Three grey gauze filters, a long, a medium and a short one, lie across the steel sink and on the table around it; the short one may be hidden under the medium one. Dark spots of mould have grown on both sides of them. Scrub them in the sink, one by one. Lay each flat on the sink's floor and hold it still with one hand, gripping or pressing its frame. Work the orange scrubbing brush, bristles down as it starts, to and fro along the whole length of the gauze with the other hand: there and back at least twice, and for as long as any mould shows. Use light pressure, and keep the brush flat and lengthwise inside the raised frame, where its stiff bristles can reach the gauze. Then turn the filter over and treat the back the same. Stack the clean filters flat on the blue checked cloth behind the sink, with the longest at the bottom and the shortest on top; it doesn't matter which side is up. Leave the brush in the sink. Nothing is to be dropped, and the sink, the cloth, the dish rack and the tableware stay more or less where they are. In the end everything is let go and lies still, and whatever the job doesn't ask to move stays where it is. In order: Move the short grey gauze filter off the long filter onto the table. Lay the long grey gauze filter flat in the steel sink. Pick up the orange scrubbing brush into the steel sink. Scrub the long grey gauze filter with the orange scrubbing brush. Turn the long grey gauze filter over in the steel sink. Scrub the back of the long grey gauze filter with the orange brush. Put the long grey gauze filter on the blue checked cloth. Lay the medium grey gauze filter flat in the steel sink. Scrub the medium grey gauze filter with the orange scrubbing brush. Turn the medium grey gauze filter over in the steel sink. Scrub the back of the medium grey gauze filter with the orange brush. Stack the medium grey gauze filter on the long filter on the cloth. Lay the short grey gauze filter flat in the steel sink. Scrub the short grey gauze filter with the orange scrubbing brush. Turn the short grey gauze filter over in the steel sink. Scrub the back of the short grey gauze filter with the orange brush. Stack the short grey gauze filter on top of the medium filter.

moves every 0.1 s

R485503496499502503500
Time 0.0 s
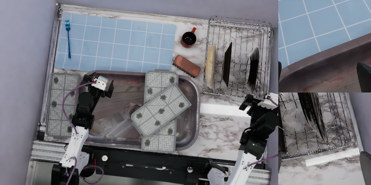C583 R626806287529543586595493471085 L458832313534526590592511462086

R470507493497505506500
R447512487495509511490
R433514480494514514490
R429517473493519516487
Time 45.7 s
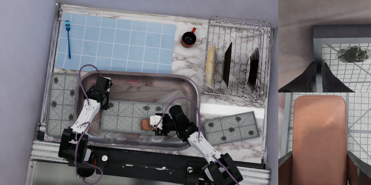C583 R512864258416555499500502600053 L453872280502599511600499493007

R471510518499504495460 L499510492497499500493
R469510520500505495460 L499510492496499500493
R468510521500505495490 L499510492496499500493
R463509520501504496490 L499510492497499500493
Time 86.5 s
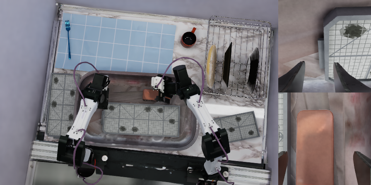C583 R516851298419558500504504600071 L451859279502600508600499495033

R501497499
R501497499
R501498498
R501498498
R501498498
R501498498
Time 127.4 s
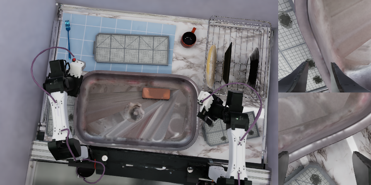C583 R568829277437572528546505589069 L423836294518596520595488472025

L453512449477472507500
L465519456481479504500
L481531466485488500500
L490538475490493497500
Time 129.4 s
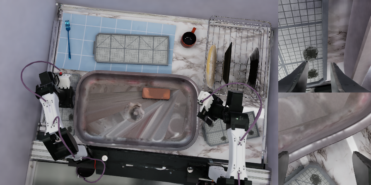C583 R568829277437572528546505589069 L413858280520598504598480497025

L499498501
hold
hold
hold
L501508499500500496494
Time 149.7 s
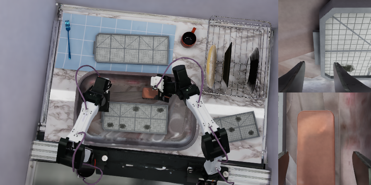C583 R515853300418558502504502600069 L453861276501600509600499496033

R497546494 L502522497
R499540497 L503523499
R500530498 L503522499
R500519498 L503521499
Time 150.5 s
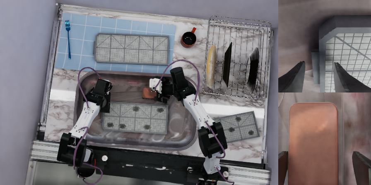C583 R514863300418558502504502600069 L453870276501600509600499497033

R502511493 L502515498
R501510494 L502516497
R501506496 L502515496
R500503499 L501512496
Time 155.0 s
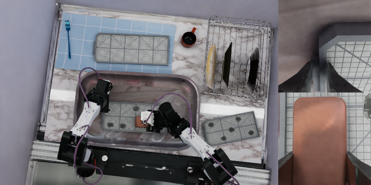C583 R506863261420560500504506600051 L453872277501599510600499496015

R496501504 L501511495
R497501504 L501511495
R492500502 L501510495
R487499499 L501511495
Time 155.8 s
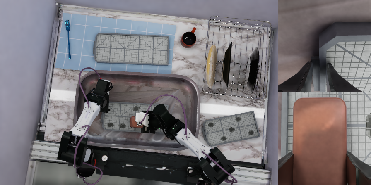C583 R498863261420559501503503600051 L453872277501599510600499496016

R454497494 L501511495
R452497494 L501510495
R450498497 L501511495
R449500500 L501510495
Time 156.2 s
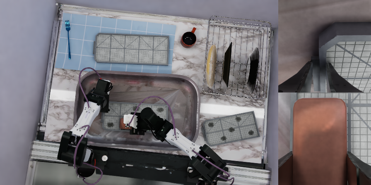C583 R485864259420560500502503600052 L453872277501599511600499496016

R448499502 L501511495
R448498503 L501511495
R463498502 L501511495
R469498501 L501511495
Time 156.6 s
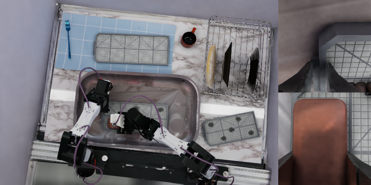C583 R471864259419559500502503600052 L453872277501599511600500496015

R474498501 L501511495
R493500501 L501511495
R514502498 L501511495
R528502497 L501511495
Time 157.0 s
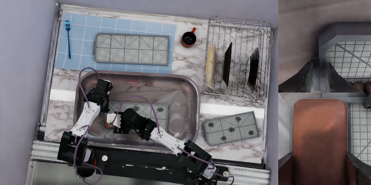C583 R468864259418557501503502600051 L453872277501599511600500496015

R541502495 L501511495
R551502495498499497490 L501511495
R549502496498499496490 L501511495
R551502496498499496490 L501511495
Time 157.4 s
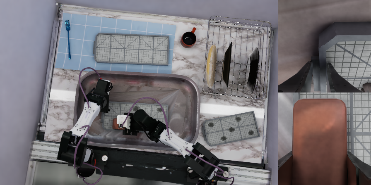C583 R479864258417556501503502600052 L453872277501599511600499496016

R551500496498499496490 L501511495
R547500495498499496490 L501511495497500500490
R550502496498499496490 L501511495
R550501495499499497490 L501511495
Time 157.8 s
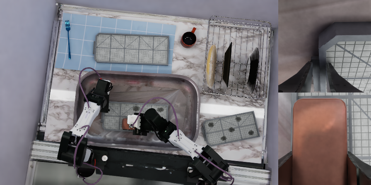C583 R491864258418557501504503600052 L453872277501599511600499496016

R546501494499498497490 L501511495497500500490
R549501494499499497490 L501511495497500500490
R549502494499498497490 L501511495497500500490
R545504493499498498490 L501511495497500500490
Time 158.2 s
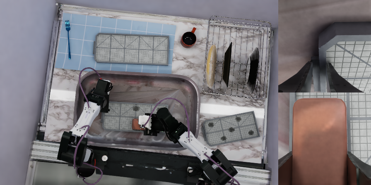C583 R504864258418557502505502600052 L453872277501599511600499496016

R527501495498498497490 L501511495497500500490
R507499496498497497490 L501511495497500500490
R489499499498497497490 L501511495497500500490
R479499503498498497490 L501511495497500500490
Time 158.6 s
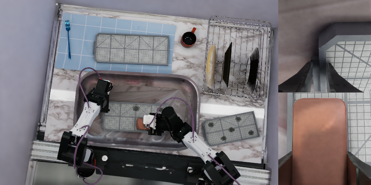C583 R507864259418557502504503600052 L453872277501599511600499496016

R467499508 L501511495497500500490
R459499510 L501511495497500500490
R455499511 L501511495497500500490
R453498512 L501511495497500500490
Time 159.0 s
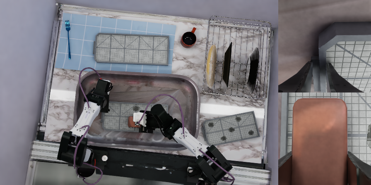C583 R495864261419559500502503600052 L453872277501599511600500496016

R464498510 L501511495497500500490
R463499507 L501511495497500500490
R461501505 L501511495497500500490
R464501504 L501511495497500500490
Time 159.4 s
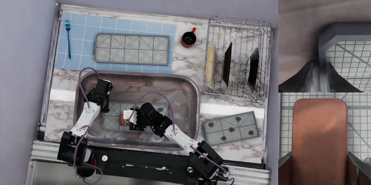C583 R484864264419559500503503600052 L453872277501599511600500496016

R460503502 L501511495497500500490
R459504502 L501511495497500500490
R462503502 L501511495497500500490
R462500501 L501511495497500500490
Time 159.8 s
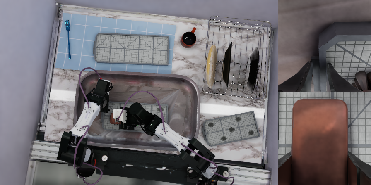C583 R473865265419558501503502600053 L453872277501599511600500496016

R466499499 L501511495497500500490
R490500498 L501511495497500500490
R515503496 L501511495497500500490
R529504495 L501511495497500500490
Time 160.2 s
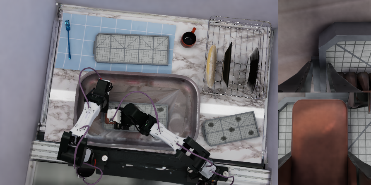C583 R468865265418557502503501600052 L453872277501599511600500496016

R542504494498500498490 L501511495497500500490
R551504494497499496490 L502511495497500500490
R550504496497499496490 L501511495497500500490
R552504496498499496490 L501511495497500500490
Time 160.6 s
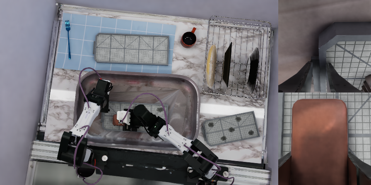C583 R479865263417556501503502600052 L453872277501599511600500496016

R553505496498500496490 L502511495497500500490
R549503495498500495490 L502511495497500500490
R551503496498500495490 L502511495497500500490
R552503496498499496490 L502511495497500500490
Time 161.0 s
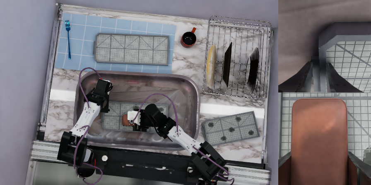C583 R491865263417556501503502600053 L453872277501599511600500496016

R548503495498499496490 L502511495497500500490
R551503494498499496490 L502511495497500500490
R551504493498499496490 L502511495497500500490
R547503492498499496490 L502511495497500499490
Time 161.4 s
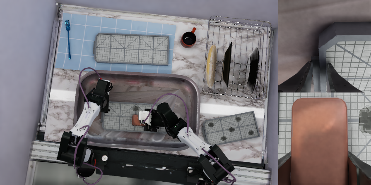C583 R503865263417556502504502600052 L453872277501599511600500496016

R529501496497499496490 L502511495497500499490
R511498499497498496490 L502511495497500500490
R493498505498498497490 L501511495497500500490
R483499511498498497490 L501511495497500500490
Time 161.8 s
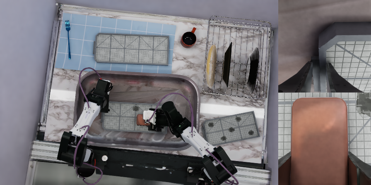C583 R507865264418557501504503600053 L453872277501599511600500496016

R473500520 L501511495497500500490
R466499525 L501511495497500500490
R461499526 L501511495497500500490
R460497526 L501511495497500500490
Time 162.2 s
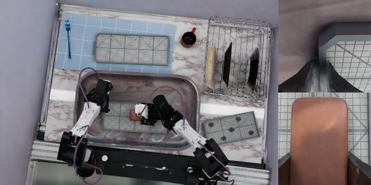C583 R497865271418558500502504600052 L452872277500599511600500496016

R469497521 L501511495496500500490
R467499513 L502511495496500500490
R464499506 L502511495496500500490
R469498503 L502511495496500500490
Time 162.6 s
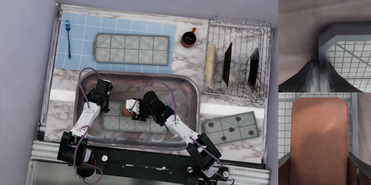C583 R487866276419558501503503600052 L452872277500599511600500496016

R464499501 L501511495496500500490
R462501501 L502511495496500500490
R467502502 L502511495496500500490
R468503500 L502511495496500500490
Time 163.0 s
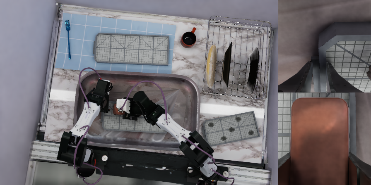C583 R477866277419558501503502600052 L452872277500599511600500496016

R471501498 L501511495496500500490
R492503498 L501511495496500500490
R514507495 L502511495496500500490
R523507494 L502511495496500500490
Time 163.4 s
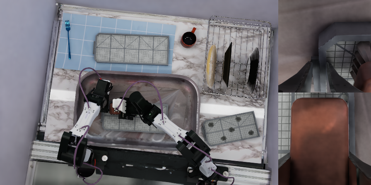C583 R473866277418556502503500600052 L452872277500599511600500496016

R537506493497500498490 L502511495496500500490
R548505492496499496490 L502511495496500500490
R546506493496499495490 L502511495496500500490
R551506494496500495490 L502511495496500500490
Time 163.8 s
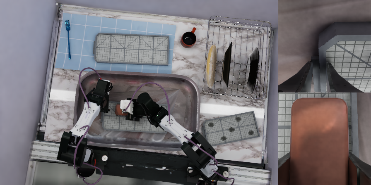C583 R481866276416555502503501600053 L452872277500599511600500496016

R551506494497499495490 L501511495496500500490
R546507492497499495490 L502511495496500500490
R550506494497499494490 L502511495496500500490
R552505493497499495490 L502511495496500500490
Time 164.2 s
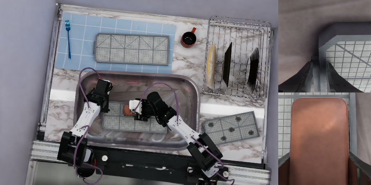C583 R491866276416554502503501600053 L452872277500599511600500496016

R546505492497499494490 L502511495496500500490
R548504492497500494490 L502511495496500500490
R544505491497499495490 L502511495496500500490
R544505489497499495490 L502511495496500500490
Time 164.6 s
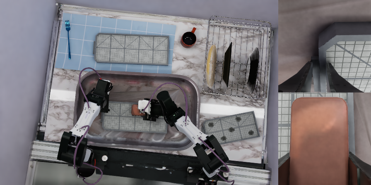C583 R502866276416555502503501600053 L452872277500599511600500496016

R536504491497499495490 L501511495496500500490
R520505487497499495490 L501511495496500500490
R506504484497498496490 L502511495496500500490
R501503482497499496490 L502511495496500500490
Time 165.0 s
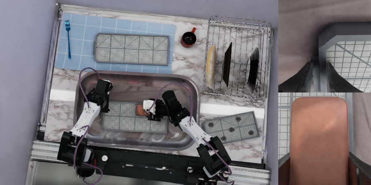C583 R506866276417555503504501600052 L452872277500599511600500496016

R500503483497499496490 L502511495496500500490
R499503481496499495490 L502511495496500500490
R497502480495499496490 L502511495496500500490
R494502478495499496490 L502511495496500500490
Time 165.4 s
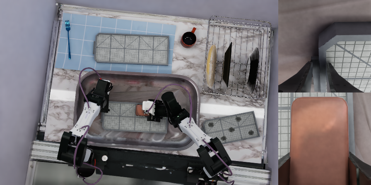C583 R506866275417556504505499600052 L452872277500599511600500496016

R493501478495498497490 L502511495496500500490
R494501478495498497490 L502511495496500500490
R496501481495498498490 L501511495496500500490
R499501483495498498490 L502511495496500500490
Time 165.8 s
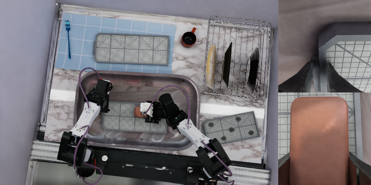C583 R504866274418557504505500600052 L452872277500599511600500496016

R499500484495498498490 L502511495496500500490
R500500484496498498490 L502511495496500500490
R500500500500500500490 L501511495496500500490
L502511495496500500490
L502511495496500500490
L502511495496500500490
L501511495496500500490
L501511495496500500490
L502511495496500500490
L502511495496500500490
L501511495496500500490
L502511495496500500490
L502511495496500500490
L502511495496500500490
L502507495496500500514
L502503495496500500512
L502500495496500500512
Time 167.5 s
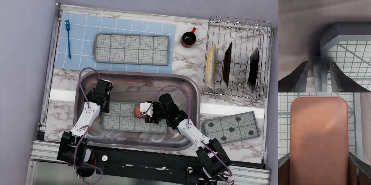C583 R504866274418557504505500600052 L452872277499599511600501496026

L503498495496501499500
R500484499 L503493495496501499500
R500469499 L503487495496501499500
R501452502 L503473495497501498500
R502437505 L504459497497501498500
